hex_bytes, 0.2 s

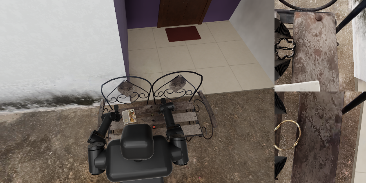R 267 1458 463, -3 99 12, 98 0 22, 80. L -261 1472 401, -15 97 16, 98 14 10, 43. Camera 1477, -2 89 45, 100 2 0

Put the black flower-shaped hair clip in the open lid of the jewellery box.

80080080080080080024A8018097FE7F8803801FFF
